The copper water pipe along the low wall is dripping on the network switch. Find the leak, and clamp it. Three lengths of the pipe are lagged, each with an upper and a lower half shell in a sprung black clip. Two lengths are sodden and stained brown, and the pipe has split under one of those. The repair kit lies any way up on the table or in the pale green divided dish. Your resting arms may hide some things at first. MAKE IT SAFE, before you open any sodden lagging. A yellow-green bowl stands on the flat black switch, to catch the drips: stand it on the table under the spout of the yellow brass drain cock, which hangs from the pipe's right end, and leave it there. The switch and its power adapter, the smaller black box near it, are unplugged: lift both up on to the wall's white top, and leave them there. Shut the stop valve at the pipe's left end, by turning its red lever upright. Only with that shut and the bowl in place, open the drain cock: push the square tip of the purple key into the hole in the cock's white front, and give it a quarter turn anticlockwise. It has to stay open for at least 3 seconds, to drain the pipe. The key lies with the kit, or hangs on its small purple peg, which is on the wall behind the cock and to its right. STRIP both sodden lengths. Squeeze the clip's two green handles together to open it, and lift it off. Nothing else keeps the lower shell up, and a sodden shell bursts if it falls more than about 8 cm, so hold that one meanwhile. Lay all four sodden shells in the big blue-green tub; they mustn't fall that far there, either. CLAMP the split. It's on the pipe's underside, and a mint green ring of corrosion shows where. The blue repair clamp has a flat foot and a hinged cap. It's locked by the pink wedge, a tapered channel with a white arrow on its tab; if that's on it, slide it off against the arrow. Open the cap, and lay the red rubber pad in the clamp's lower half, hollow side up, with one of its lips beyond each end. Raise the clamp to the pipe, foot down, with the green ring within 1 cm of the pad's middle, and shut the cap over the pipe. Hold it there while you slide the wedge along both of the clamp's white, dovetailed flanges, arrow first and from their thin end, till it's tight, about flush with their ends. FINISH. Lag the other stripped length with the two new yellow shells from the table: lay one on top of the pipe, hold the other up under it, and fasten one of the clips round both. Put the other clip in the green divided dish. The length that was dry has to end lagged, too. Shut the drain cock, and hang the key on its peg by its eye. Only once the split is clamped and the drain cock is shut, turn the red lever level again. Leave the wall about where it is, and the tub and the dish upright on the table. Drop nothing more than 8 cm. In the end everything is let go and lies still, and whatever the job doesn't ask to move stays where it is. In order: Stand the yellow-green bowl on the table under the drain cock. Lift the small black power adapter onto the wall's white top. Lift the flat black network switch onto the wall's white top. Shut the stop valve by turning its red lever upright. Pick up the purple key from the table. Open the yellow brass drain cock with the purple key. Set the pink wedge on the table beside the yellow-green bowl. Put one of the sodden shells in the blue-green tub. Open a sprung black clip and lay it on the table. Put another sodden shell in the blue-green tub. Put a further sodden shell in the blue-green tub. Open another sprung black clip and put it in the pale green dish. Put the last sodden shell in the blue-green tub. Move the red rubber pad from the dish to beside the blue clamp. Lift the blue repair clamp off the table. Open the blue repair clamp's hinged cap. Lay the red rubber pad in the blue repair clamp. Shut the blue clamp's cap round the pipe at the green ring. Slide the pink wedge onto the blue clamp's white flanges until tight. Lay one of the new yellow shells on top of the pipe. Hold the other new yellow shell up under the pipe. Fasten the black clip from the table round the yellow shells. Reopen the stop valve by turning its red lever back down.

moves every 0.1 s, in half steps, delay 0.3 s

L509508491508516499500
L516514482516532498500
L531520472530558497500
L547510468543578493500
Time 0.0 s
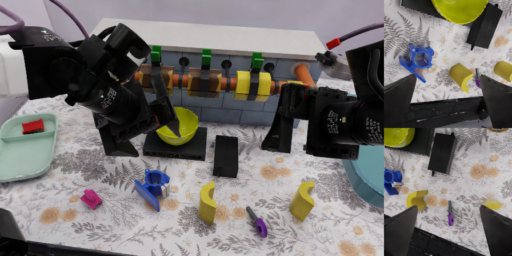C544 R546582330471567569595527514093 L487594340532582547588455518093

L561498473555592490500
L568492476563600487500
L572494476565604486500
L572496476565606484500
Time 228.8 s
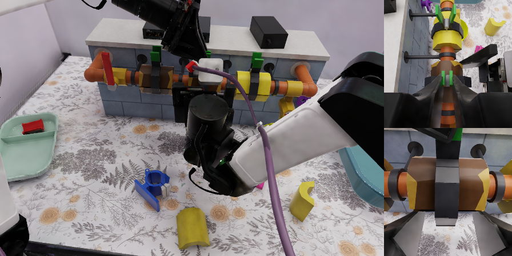C544 R511588372506496600600496493070 L513563371590543495494501400014

R498492500 L500504498
R498492500 L500504498
R498492500 L500504498
R498492500 L500504498
R498492500 L500504498
R498494500 L500504498
R498494500 L500504498
R498494500 L500504498
R498492500 L500504498
R498494500 L498504498
R498494500 L498504498
R498494500 L497492494506500501490
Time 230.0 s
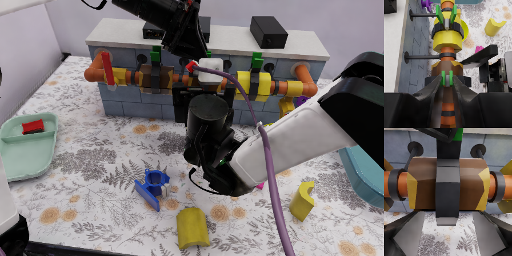C544 R511588372506496600600496493070 L513563371590543495494502400014

R498494500 L499482490512500499490
R498494500 L498472486520500498490
R498494500 L498462484526500497490
R498494500 L498452482532500496490
R498494500 L496440486538500496490
R498496500 L496426480543500493490
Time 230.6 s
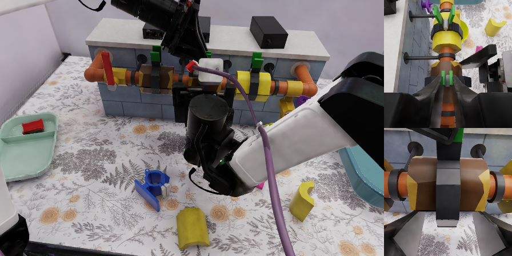C544 R511588372507496600600496493070 L513563370590542496494504400014

R498496500 L497412474551500492490
L499404472553502490490
L501398472555502488490
R498520498 L502410482543502487490
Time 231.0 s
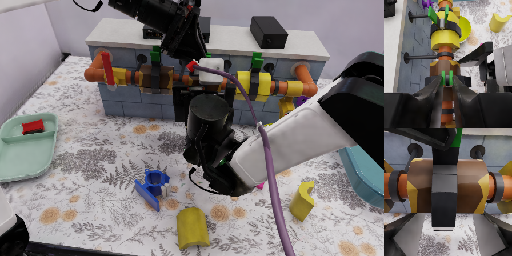C544 R511588372507495600600497493070 L512562368590545501494514401014

R500540498 L500432500535500490490
R498552484 L500450514525498491490
R499564470 L500460516521498494490
R497560436496498496490 L500460514521498494490
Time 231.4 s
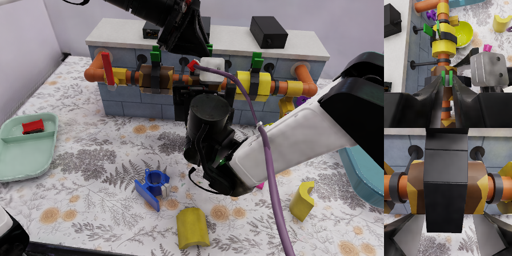C544 R511588372507494600600498493070 L512555362590542505492529404014

R495556404494498497490 L500460514519498494490
R497562388485498490490 L501460510517500492490
R496566380476496485490 L501464506513500492490
R510550394470496485490 L498466504511500495490
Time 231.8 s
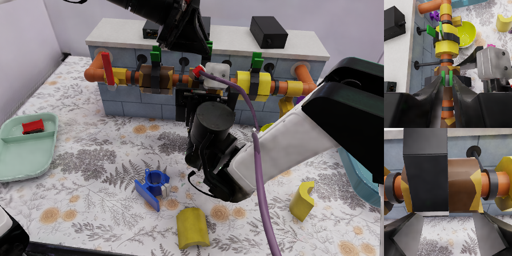C544 R512588371509490599600504492070 L512554363590542507493532405014

R530546412464498486490 L498472500507500495490
R541558419458498481490 L498482500
R543576417451498473490 L498492500
R561594414444496468490
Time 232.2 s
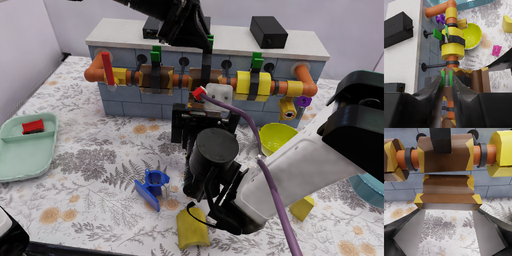C544 R510588356506493600600508495070 L512551364591539510494537407014

R585608414440496465490
R635612414435500463490 L497504476488488501490
R675610409431504464490 L493504453476476503490
R707606410429506464490 L480512414457454507490
